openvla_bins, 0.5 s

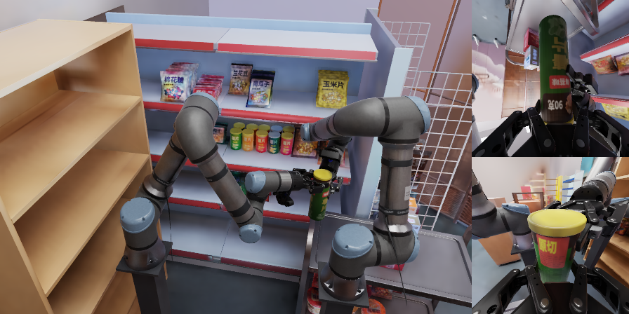R 334 150 1403, -40 79 -46, -89 -23 38, 68. L 333 91 1368, 89 1 46, -40 -49 78, 68. Camera 1272, 0 -84 -54

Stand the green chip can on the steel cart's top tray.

128 128 128 128 128 128 81 127 128 128 129 128 128 254
